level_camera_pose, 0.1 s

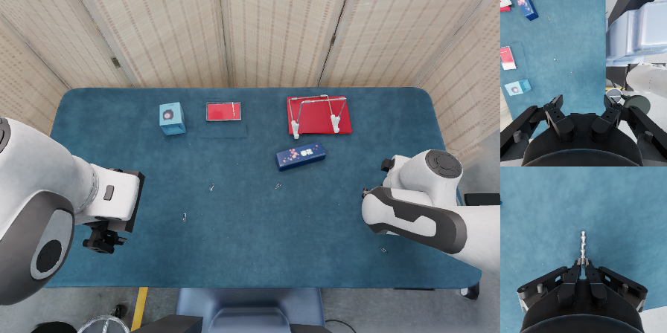R 380 823 209, 0 100 0, 95 0 -31, 7. L -251 545 115, 1 100 1, -8 1 -100, 85. Camera 866, 0 92 38, 100 0 0
R595706302500600500595500469007 L437636279501600501492501400085

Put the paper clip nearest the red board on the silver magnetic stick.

R595708303500600500594500467000
